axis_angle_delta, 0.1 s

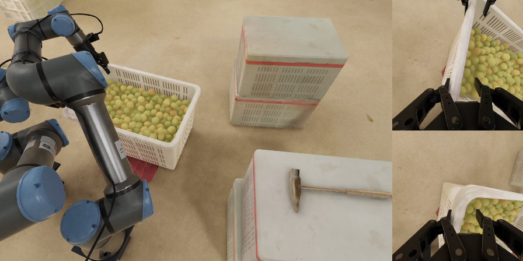R 526 296 283, 5 -42 -90, 46 -79 40, 57. L 310 237 289, 52 -13 -85, 45 -80 40, 57. Camera 42 -585 1073, 48 32 -82, 56 -83 0

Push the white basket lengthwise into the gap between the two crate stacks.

right position: 0.5 -0.6 0.5; rotation: -0.77 -0.59 -0.24 0.4; gripper: 5.6
left position: 0.2 -0.4 0.1; rotation: -0.72 -0.63 -0.29 0.6; gripper: 5.6
